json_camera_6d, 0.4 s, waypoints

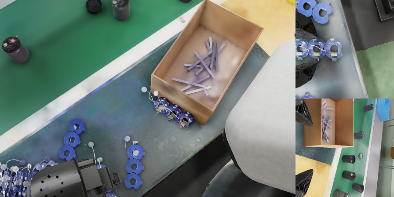R 411 -209 851, -70 -20 68, 51 -80 30, 92. L -130 256 916, 0 32 95, -94 33 -11, 53. Camera 958, 0 -33 -95
{"right": {"position": [0.411, -0.209, 0.851], "rotation": [-0.491, -0.561, -0.667, 0.514, -0.804, 0.299], "gripper": 0.092}, "left": {"position": [-0.130, 0.256, 0.916], "rotation": [0.349, 0.888, -0.300, -0.937, 0.331, -0.113], "gripper": 0.053}}

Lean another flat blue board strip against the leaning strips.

{"right": {"position": [0.411, -0.209, 0.851], "rotation": [-0.491, -0.561, -0.667, 0.514, -0.804, 0.299], "gripper": 0.092}, "left": {"position": [-0.130, 0.257, 0.916], "rotation": [0.340, 0.888, -0.308, -0.940, 0.323, -0.108], "gripper": 0.044}}
